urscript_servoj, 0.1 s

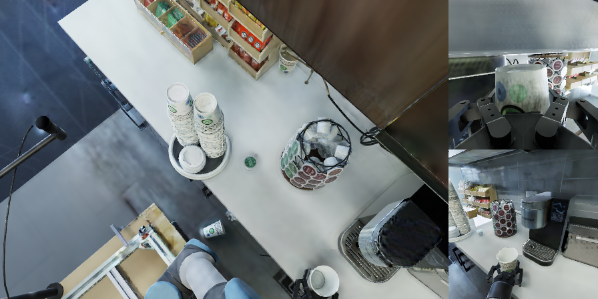R joints -260 -68 117 -54 -20 -353, 421 -270 60, 87 50 -3, -50 87 4, 69. Camera 245 -17 1240, 18 22 -96, 75 -66 -1
servoj([-4.5349, -1.1819, 2.0437, -0.9407, -0.3482, -6.1687])
rq_move(48)

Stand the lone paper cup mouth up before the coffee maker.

servoj([-4.5380, -1.1580, 2.0401, -0.9343, -0.3501, -6.1978])
rq_move(49)
